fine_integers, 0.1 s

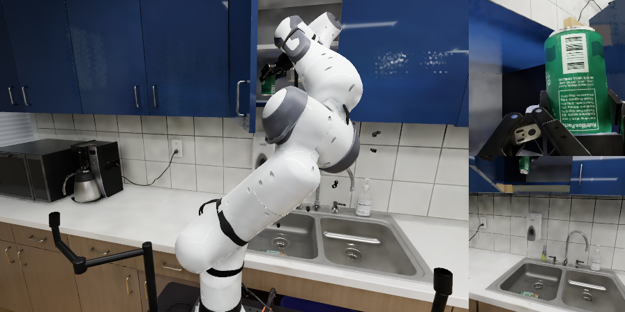R 566 -22 931, 58 67 -47, -76 65 0, 59. Camera -513 -185 878, 93 27 -25, 27 -96 0
56573,-2229,93090,-8798,19068,5267,5928

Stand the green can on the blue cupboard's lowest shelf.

57117,-1529,93311,-8592,19135,5225,1853
